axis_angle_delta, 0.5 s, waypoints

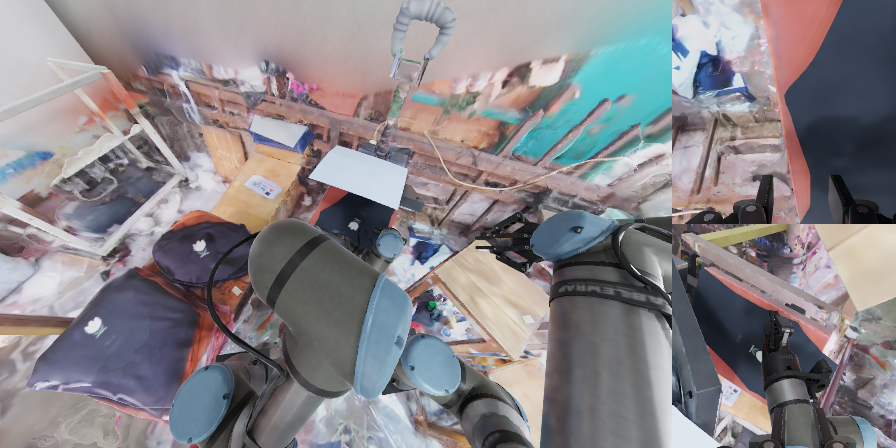R 231 -422 346, 45 35 -82, -89 14 -43, 20. L 449 -332 37, 53 -37 -77, 54 84 -3, 40. Camera 53 5 747, 55 -12 -83, -12 -99 7

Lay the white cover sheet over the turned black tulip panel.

right position: 0.0 0.0 0.2; rotation: -0.84 -0.47 0.29 0.3; gripper: 2.0
left position: -7.9 9.5 10.5; rotation: -0.84 0.15 0.52 33.8; gripper: 5.8
